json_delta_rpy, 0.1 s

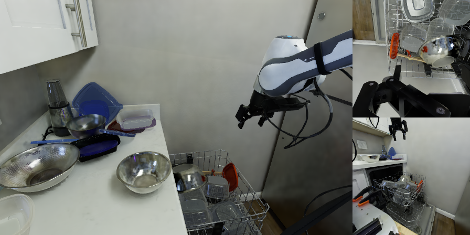R 458 50 189, 24 0 -97, 3 100 0, 88. Camera -93 526 531, 87 -26 -42, -28 -96 1

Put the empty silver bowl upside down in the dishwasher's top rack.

{"arm": {"position": {"x": -2.7, "y": 7.9, "z": -1.0}, "rotation": {"roll": 0.5, "pitch": 0.1, "yaw": -0.1}, "grip": 0.55}}
